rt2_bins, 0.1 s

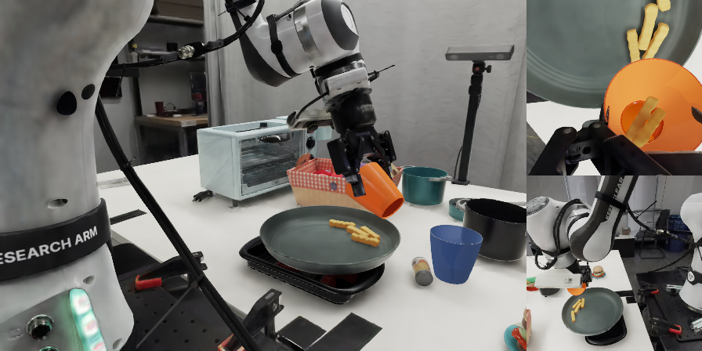R 489 -74 142, -7 -40 -92, 99 -15 -1, 74. Camera -64 -374 335, 67 70 -26, 72 -69 -3

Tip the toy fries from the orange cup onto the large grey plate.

0 121 128 128 114 131 127 156
